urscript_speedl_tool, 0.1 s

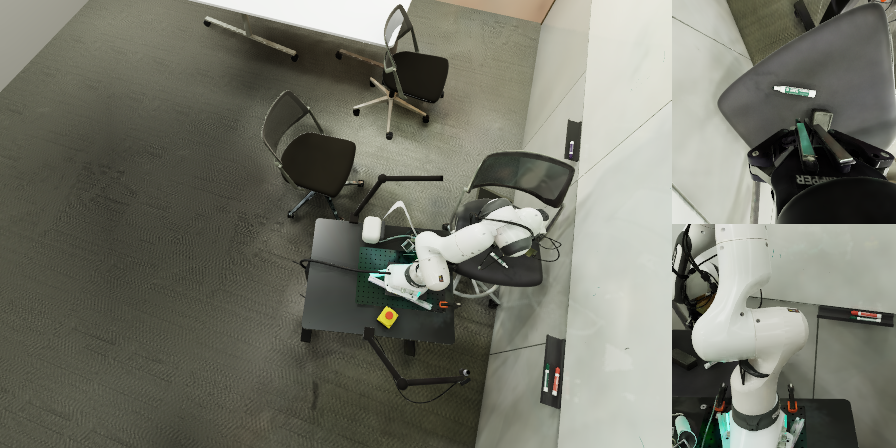R 925 1764 675, 5 100 -4, -77 6 63, 12. Camera 1768, 0 91 41, 100 0 0

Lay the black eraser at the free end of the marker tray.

speedl(in_tool([-0.114, 0.086, 0.027, -0.10, 0.00, 0.11]), a=5)
rq_move(102)
